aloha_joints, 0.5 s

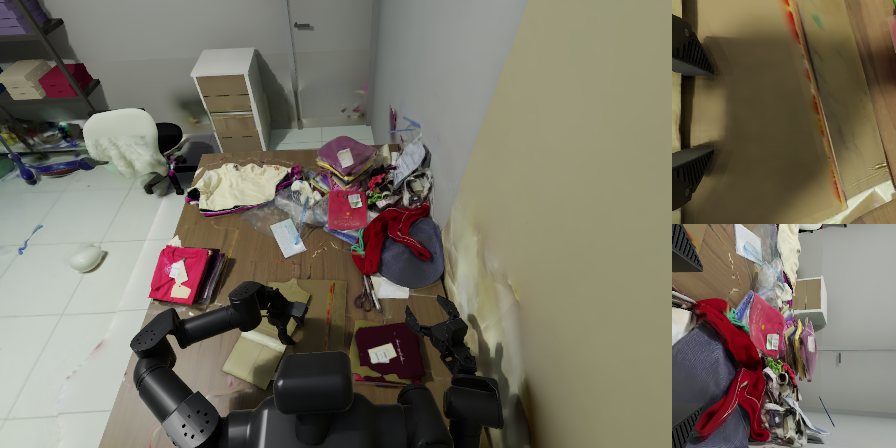R joints 32 -7 -54 -160 -39 53 32, 375 -335 222, 93 27 -24, 27 -96 -2, 108. L joints -78 52 -90 -120 13 41 -68, 362 98 19, -10 -26 -96, -92 40 -1, 67. Camera -86 -61 1187, 64 -1 -77, -5 -100 -3
[-1.368, 0.906, -1.571, -2.086, 0.227, 0.721, -1.179, 0.62, 0.554, -0.120, -0.934, -2.800, -0.677, 0.925, 0.567, 1.00]

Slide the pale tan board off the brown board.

[-1.371, 0.939, -1.576, -2.083, 0.221, 0.693, -1.191, 0.61, 0.554, -0.120, -0.934, -2.800, -0.677, 0.925, 0.567, 1.00]
